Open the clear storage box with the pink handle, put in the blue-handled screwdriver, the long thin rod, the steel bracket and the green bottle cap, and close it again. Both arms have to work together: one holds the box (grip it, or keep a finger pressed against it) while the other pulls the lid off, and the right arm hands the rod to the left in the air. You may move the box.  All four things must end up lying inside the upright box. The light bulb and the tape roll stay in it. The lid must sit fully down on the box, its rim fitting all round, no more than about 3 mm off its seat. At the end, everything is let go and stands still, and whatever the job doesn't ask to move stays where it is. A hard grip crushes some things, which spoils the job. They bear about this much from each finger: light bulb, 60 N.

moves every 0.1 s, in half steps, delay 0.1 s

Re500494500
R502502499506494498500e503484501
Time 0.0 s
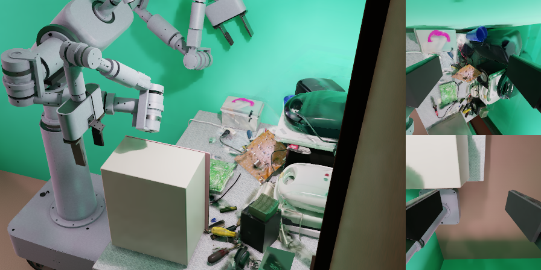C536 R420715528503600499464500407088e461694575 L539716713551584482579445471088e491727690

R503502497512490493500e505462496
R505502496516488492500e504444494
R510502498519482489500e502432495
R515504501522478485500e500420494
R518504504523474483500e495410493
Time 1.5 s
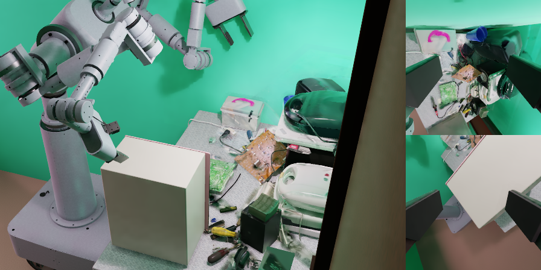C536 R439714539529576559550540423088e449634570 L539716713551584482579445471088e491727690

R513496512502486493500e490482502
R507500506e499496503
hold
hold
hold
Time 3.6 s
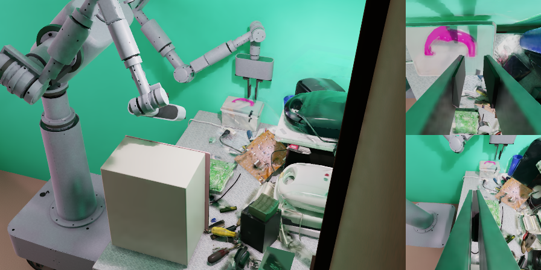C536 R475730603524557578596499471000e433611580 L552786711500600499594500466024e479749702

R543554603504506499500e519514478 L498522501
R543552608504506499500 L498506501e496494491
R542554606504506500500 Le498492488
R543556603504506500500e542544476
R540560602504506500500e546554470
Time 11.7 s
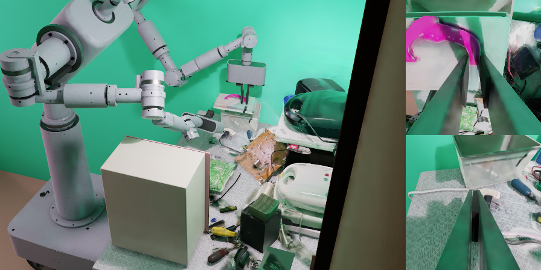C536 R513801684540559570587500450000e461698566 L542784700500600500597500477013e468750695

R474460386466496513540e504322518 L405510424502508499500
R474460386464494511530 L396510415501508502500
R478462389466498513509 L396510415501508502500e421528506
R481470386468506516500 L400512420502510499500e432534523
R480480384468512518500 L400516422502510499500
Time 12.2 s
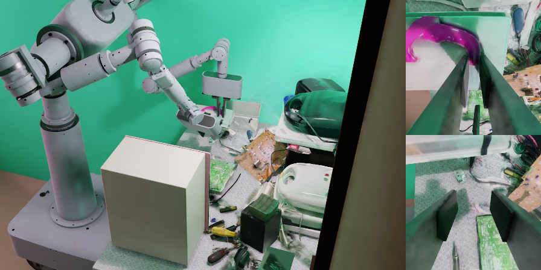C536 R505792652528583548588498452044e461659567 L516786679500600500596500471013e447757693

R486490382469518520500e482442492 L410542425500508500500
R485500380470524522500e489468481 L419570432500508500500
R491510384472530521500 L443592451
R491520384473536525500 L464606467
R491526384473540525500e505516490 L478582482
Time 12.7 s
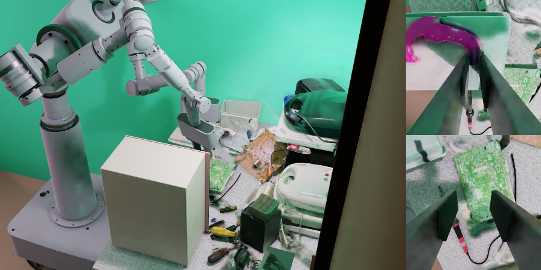C536 R500793619515597517574500433044e457645567 L497802661501600500594499466013e430763699

R491528386473540525500e509532479 L485554493
R490536393480534520500 L494534496e480498499
R487544396485532516500 L496524500e483496496
R479554410495518508500e506552430 L498512501500500500514
R476560430504506500500e500554402 L501504502500500500510
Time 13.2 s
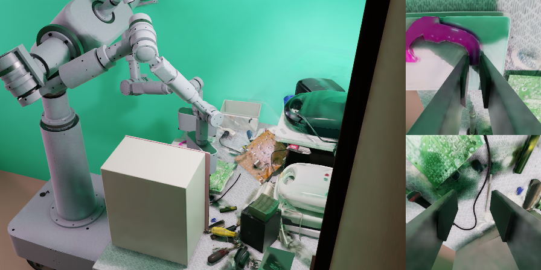C536 R497802589498600494549496413044e459652563 L495814659501600501594499467018e424764701

R479544456507502502500
R488528473506500500500
R494514489
R496502500
R501500502
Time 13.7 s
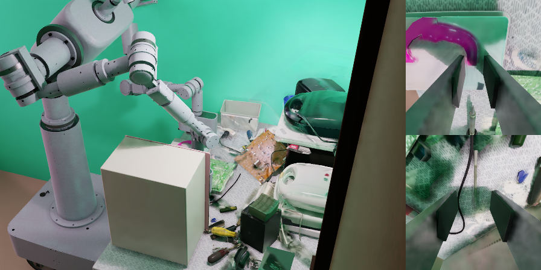C536 R493811579498600499546500411044e458660548 L495814659501600501594500467024e424764701

hold
hold
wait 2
R494508496498500501478
R490516491499498503478
R489524489501498502493
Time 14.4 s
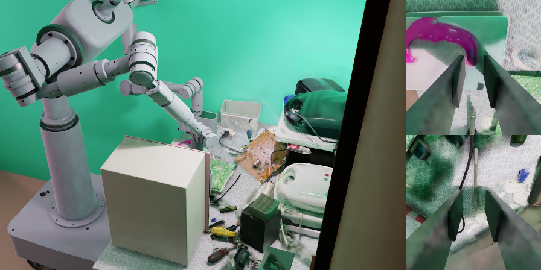C536 R492811579497600498547500412027e458661548 L495814659501600501594500467024e424764701

R490530491500498500500
R493528494e500532483
R499524498e501534480
R501512502
hold
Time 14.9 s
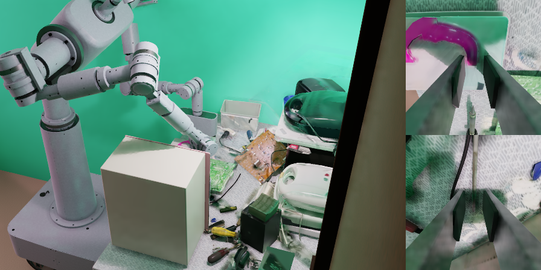C536 R491818578497600498549500413023e459667545 L495814659501600501594500467024e424764701

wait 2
R500502500
R500504500
R500504500
R500506500
Re498514484
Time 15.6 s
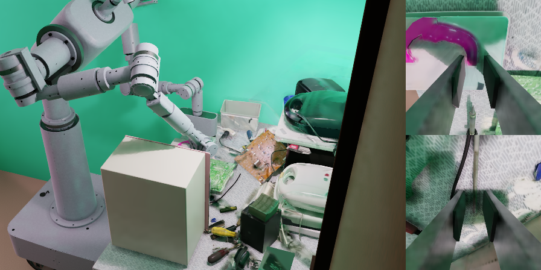C536 R491819578497600498549500413023e459668545 L495814659501600501594500467024e424764701

Re497516480
R501504502
R500506500
R500500500
R500500500
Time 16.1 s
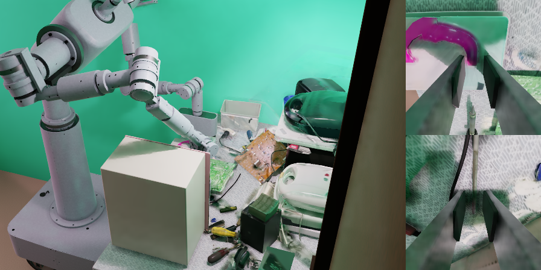C536 R491819578497600498548500413023e458670543 L495814659501600501594500467024e424764701

R500500500
R500498500
R497496499
R497496499
hold
R500500500500500500495
R500500500500500500495
R500500500500500500490
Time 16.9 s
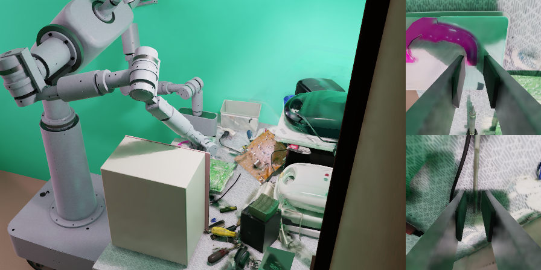C536 R490819578497600498549500413019e458670543 L495814659501600501594500467024e424764701

R500500500500500500490
R500500500500500500493
R500500500500500500495
R500500500500500500495
hold
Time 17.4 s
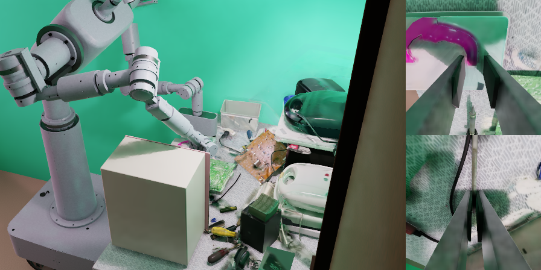C536 R490819578497600498549500413004e458669542 L495814659501600501594500467024e424764701

R500486500
R502472499500500500505
R509454507503504501500 L500486500
R514442514506506500500 L500470500
R521446544517514500500 L515448499498514501500
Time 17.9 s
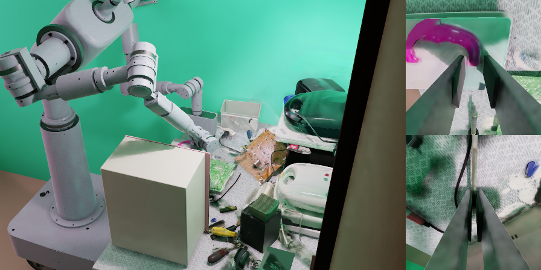C536 R491812578496600499547501412004e457666540 L494813660500600501594501467024e426764701

R525452567526524501500 L529428498496528501500
R534458590534532500500 L552430496492548501517
R538460607539536500500 L568440494488564502517
R538458612541538502500 L575442495488566502500e571464461
R537460610541538502500 L573444494489566504500e568456453
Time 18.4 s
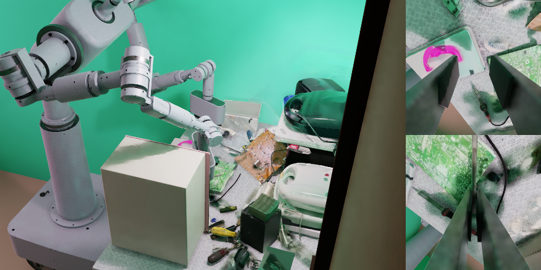C536 R501798604501594533519532407004e453669531 L507796659496600495567499426041e443759696

R537460610541538502500 L570446493487566505500
R537460610541536502500e487572466 L573444494486566503500
R537460610541536502500e487582471 L571444497489566504500
R535460615544538503500 L573444496489566504500
R535464611537532501500 L571444497488566502500e581432476
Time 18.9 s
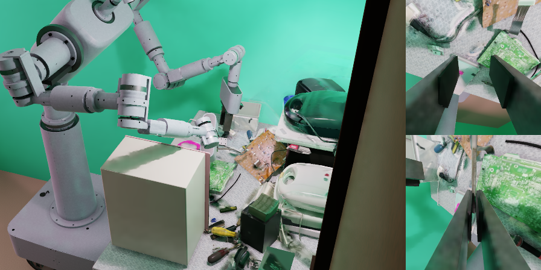C536 R511788632516577562490563423004e452683525 L523783657486598490514492401041e462748688

R533468611530526501500 L569446496488564502500
R532476603518514502500 L552462496491552504500
R531484595506504500500 L540478498493542503500
R521490569 L513512500496526501500
R511494541 L492538501498512501500
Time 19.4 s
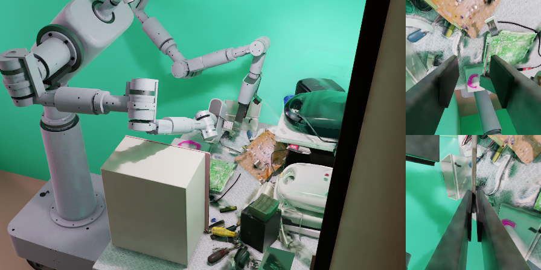C536 R520781660527564572478577440004e456692536 L537774657478597490465483408041e478735685

R507496519e502514512 L485540499e467502480
R500500506e497516499 L485532499e465496475
L489518498
L496504500
hold
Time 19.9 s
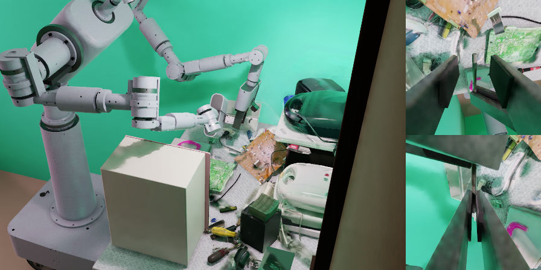C536 R521780663527564572478577440004e458692540 L534782657477597491463482409041e474736683

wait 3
L499504498502500499495
L499510498502500499495
L499506498500500500489
L500500500500500500489
L500500500500500500489
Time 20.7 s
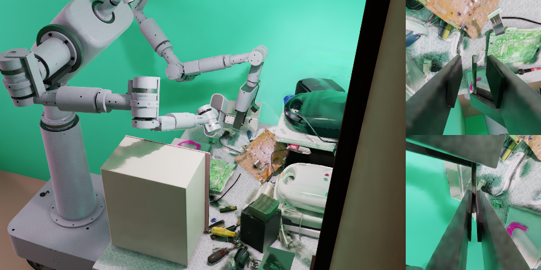C536 R521780663527564572478577440004e458692540 L534782657477597491462483409028e474736683

L500500500500500500489
L500500500500500500489
L500500500500500500490
L500500500500500500492
L500500500500500500494
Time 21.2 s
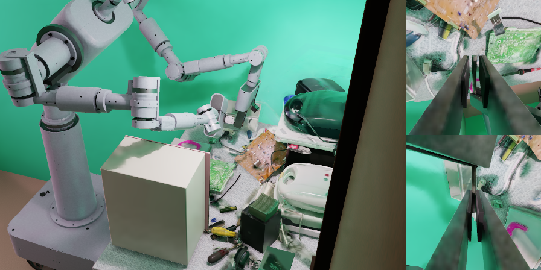C536 R521780663527564572478577440004e458692540 L534782657477597491462483409008e474736683

L500500500500500500495
hold
hold
hold
R501498497500500500518
R499498498500500500518 L500500500500500500505
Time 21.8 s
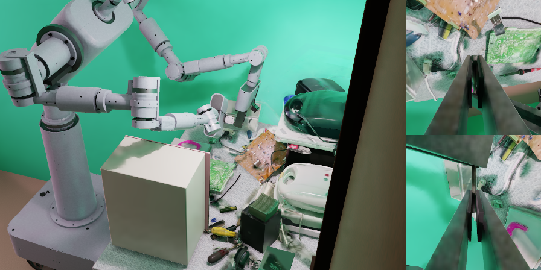C536 R521780663527564572478577440010e458692539 L534782657477597491463483409004e474736683

R497494493500500500506
R495490487
R489468466
R481450443
R477432421500500500538 L503502514505498496500
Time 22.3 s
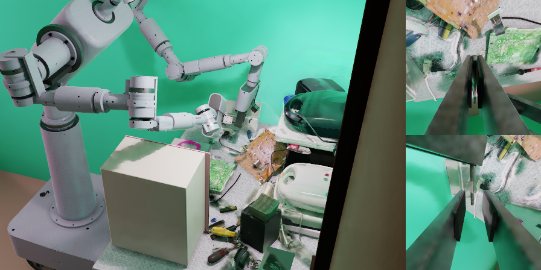C536 R518774655526564572477577440022e454687532 L534782657477597491463483409004e473737684

R471420411500500500538 L508504527509498495500
R474420414499502498521 L517510556517496487500
R475430422 L525514585525494480500e483532517
R483450444 L530518602530494476500
R492468467 L533518611533492475500
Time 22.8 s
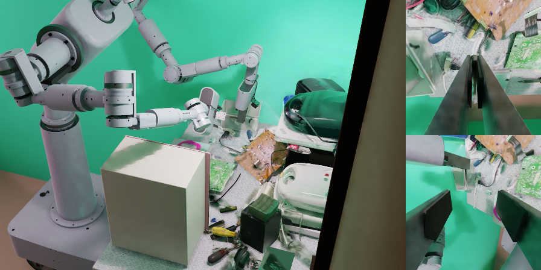C536 R512758636527564572477576440060e445674515 L539784671489599506465502406004e471742687

R496486484 L533518616535492474500
R500496496 L533518616534492472500e494564570
L530524608531494475500e497566582
L530528604530496478500
L522550577519496487500
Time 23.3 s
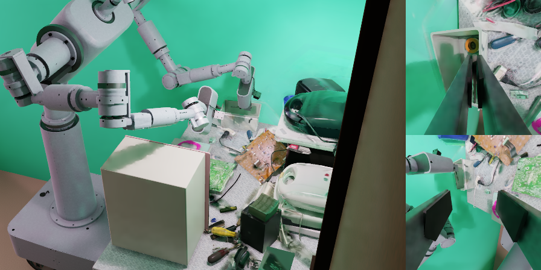C536 R510755634527564572477576440060e442672511 L548790701512593536476538411004e468756702

L512570549507498495500
L510576539e490526542
L509578535e493522539
L507560529
L503542520
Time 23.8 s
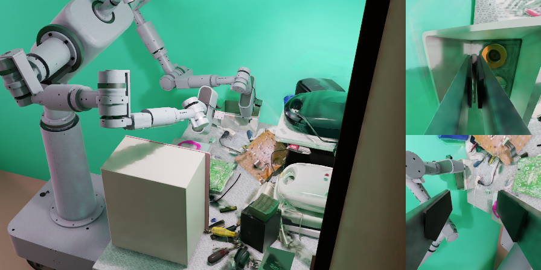C536 R510755634527564572478576440060e442672511 L552809714516590541479544413004e464764713

L503530514
L502522512
L502512506500500500514
L501504502500500500510
hold
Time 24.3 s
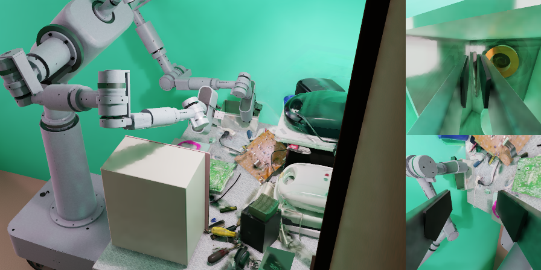C536 R510755634527564572478576440060e442672511 L553813716516590541479544413014e463766715

Le498496490
Le498496490
hold
hold
hold
